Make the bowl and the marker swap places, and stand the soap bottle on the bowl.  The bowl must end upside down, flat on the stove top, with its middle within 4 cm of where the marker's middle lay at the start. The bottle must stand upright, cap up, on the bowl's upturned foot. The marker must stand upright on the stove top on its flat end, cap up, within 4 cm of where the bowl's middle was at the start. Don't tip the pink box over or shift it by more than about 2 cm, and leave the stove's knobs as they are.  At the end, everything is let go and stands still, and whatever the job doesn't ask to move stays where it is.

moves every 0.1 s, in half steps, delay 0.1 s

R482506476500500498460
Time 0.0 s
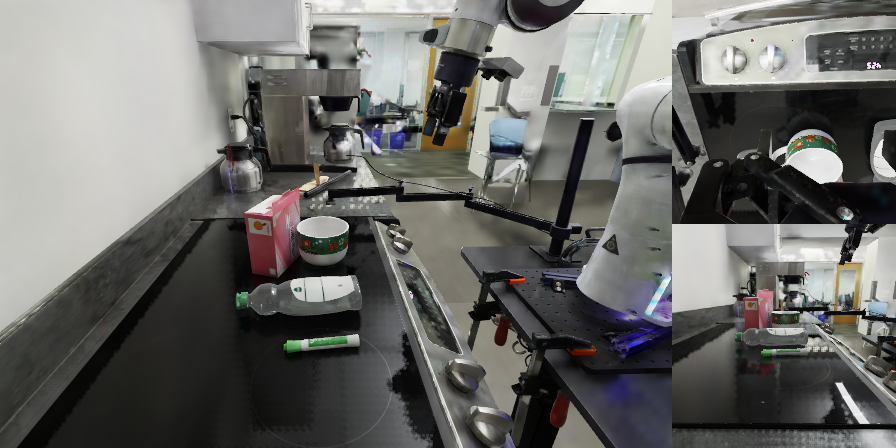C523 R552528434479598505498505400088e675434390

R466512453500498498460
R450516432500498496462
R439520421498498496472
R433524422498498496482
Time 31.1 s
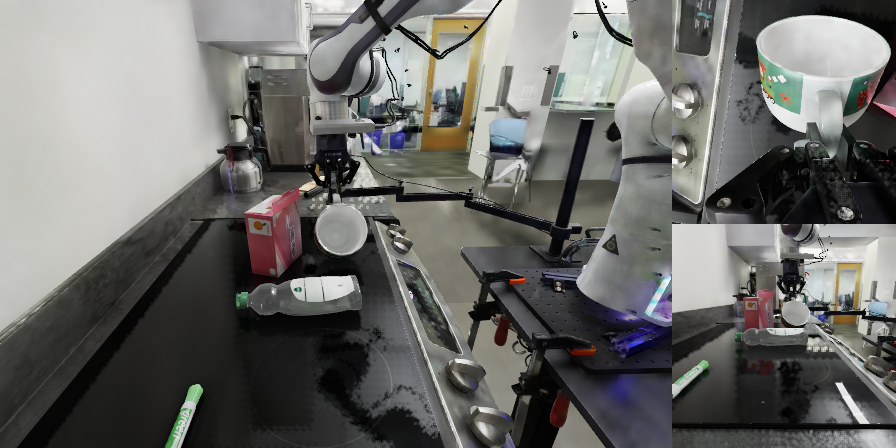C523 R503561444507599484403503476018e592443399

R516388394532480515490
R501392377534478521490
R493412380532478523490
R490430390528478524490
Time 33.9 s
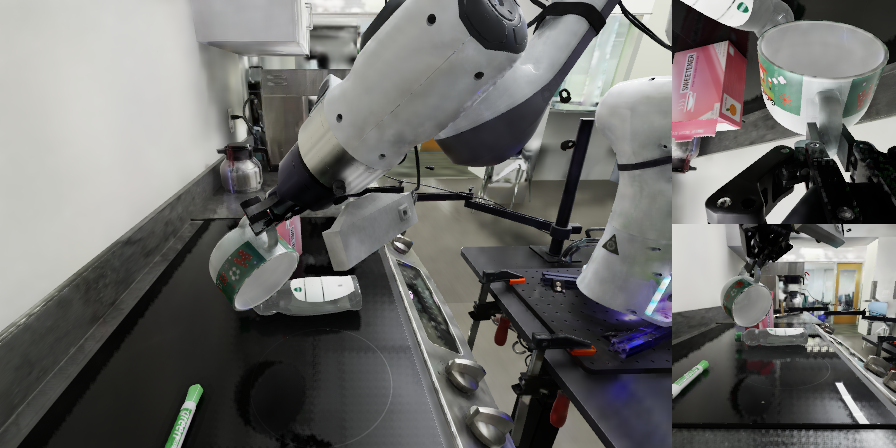C523 R474545357441564549437501423018e601439370

R458534456503486510490
R464532463503486508490
R469530467501488506490
R473524468501488506490
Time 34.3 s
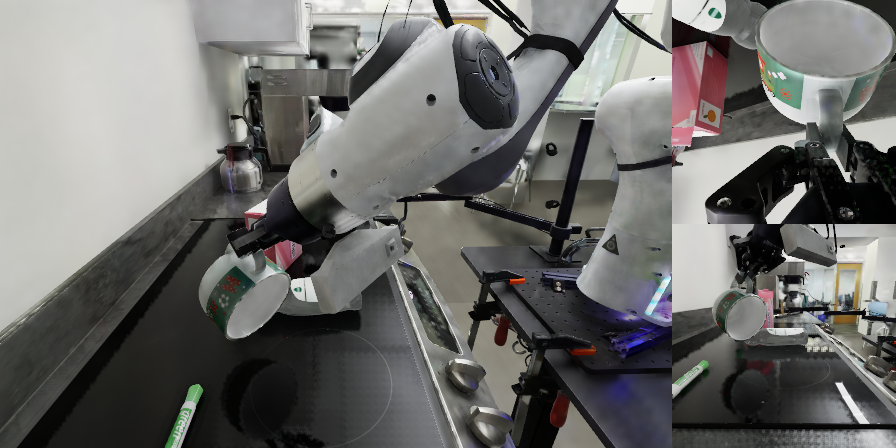C523 R471550355438561549439501421018e596443367

R475520468500490504490
R477516468500490504490
R479514470500490504490
R481514470500490504490
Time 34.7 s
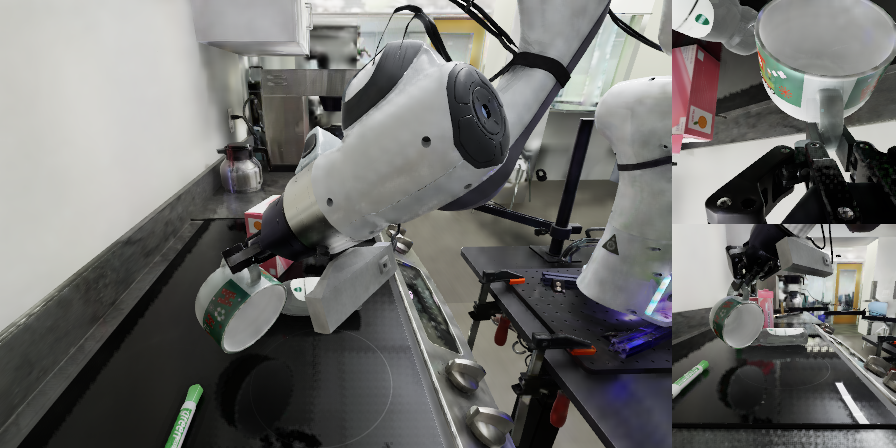C523 R469553354436559549440501420018e593445365

R481514472500490504490
R486510473498490502490
R488504475498490502490
R490500477498492502490
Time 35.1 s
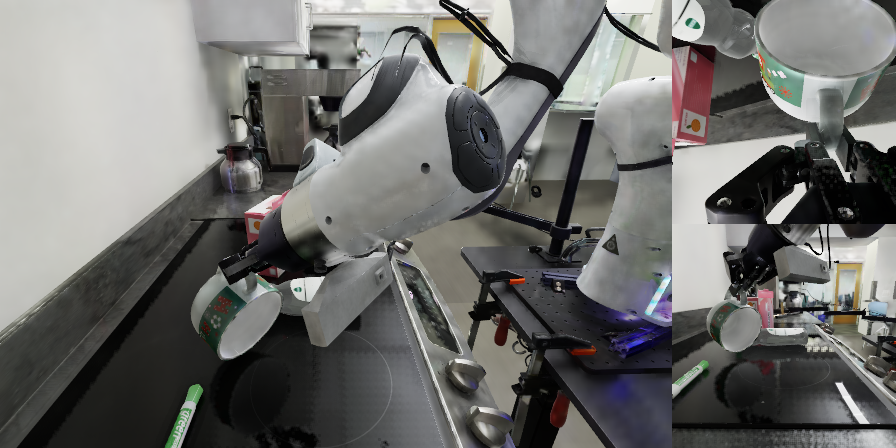C523 R468555353435558549440501420018e592447364

R490498477498492502490
R492498477498492500490
R492498477498492500490
R494498480498492500490
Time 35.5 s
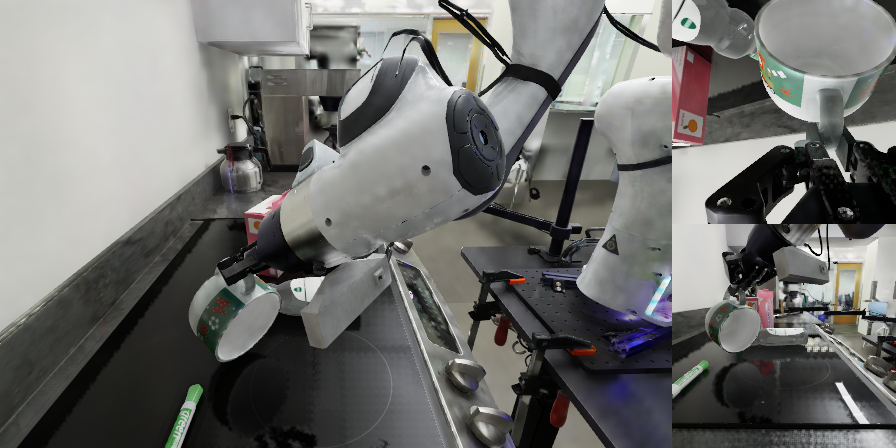C523 R467555352434558548441500419018e592447364

R495500488
R498500496
hold
hold
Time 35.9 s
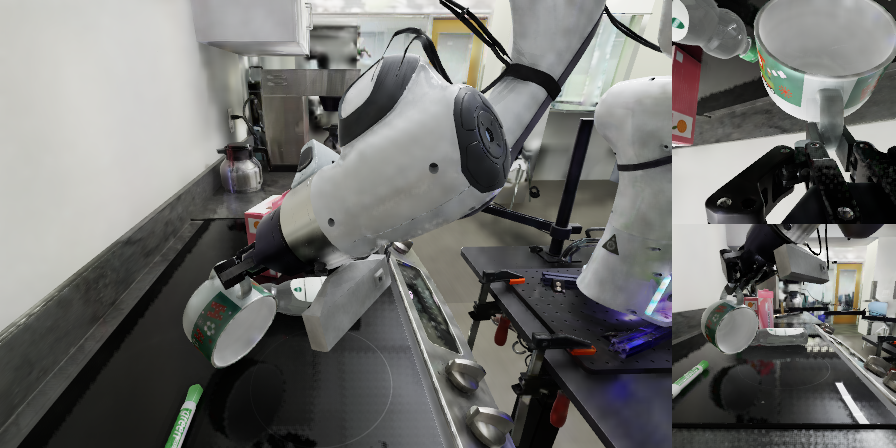C523 R466555350433558546443500418018e592447363

hold
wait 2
R498506500505500506490
R498512502509500509490
R498520502507502509490
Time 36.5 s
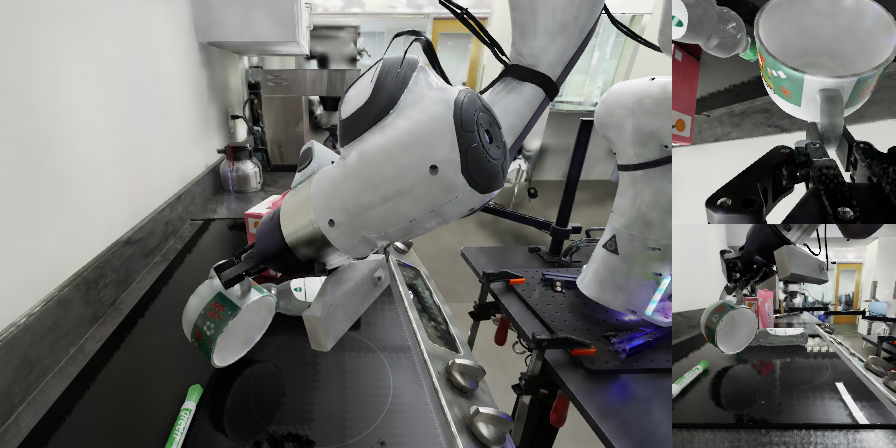C523 R466555350431557545445500417018e592447363

R500526504505504508490
R501524506505504506490
R499520506504504504490
R521516492512506517490
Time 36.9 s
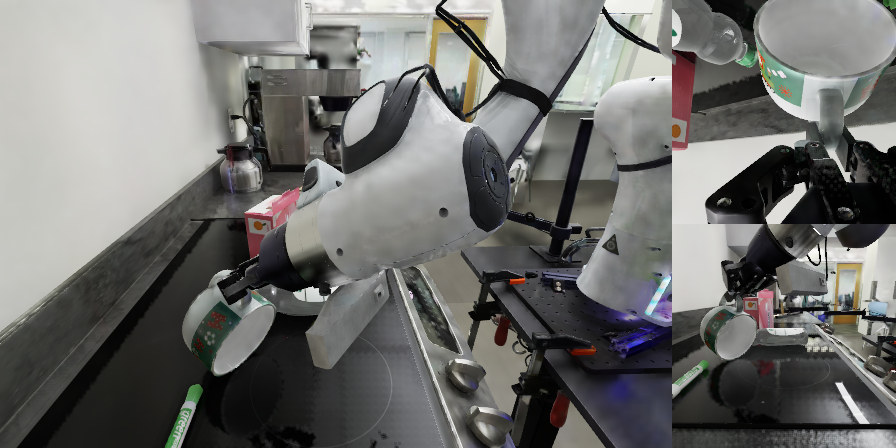C523 R466559350430554546445500416018e591449361

R544520478519506528490
R565528464516506525490
R580536457511504515490
R585546458505504506490
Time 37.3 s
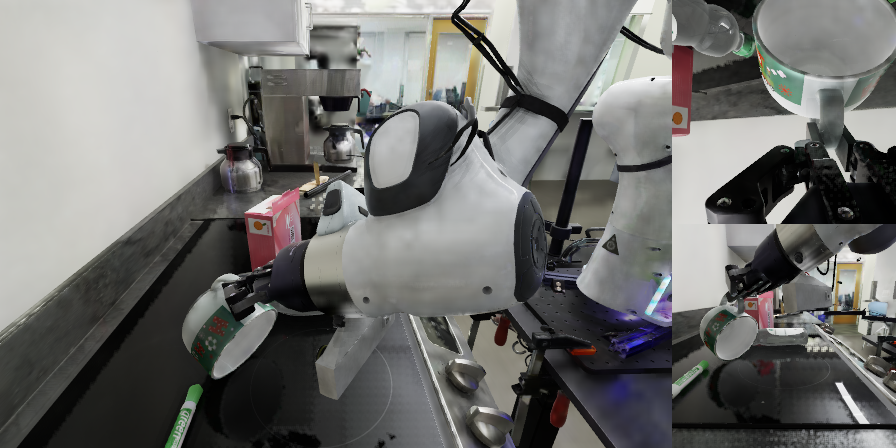C523 R470559344424541550445500417018e592451356

R587556466
R588568472495504492490
R590578474491504487490
R590590478484506473490
